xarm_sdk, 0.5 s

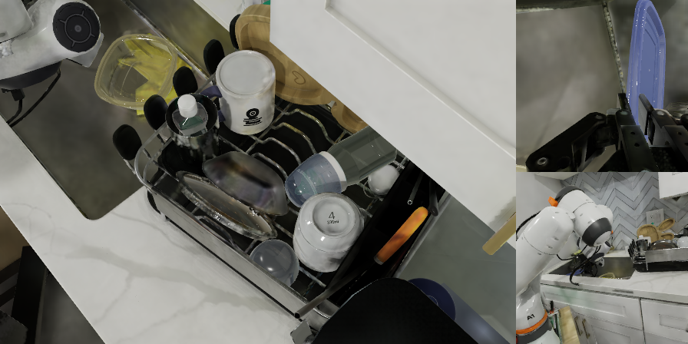R 307 445 -40, -50 58 -64, -18 65 74, 14. Camera 692 -313 780, 3 46 -89, 100 -7 0
arm.set_servo_cartesian([307.5, 445.0, -39.8, 130.9, -12.8, -150.3])
arm.set_gripper_position(136)

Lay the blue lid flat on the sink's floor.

arm.set_servo_cartesian([292.3, 481.8, -165.4, 129.9, -12.7, -147.8])
arm.set_gripper_position(0)
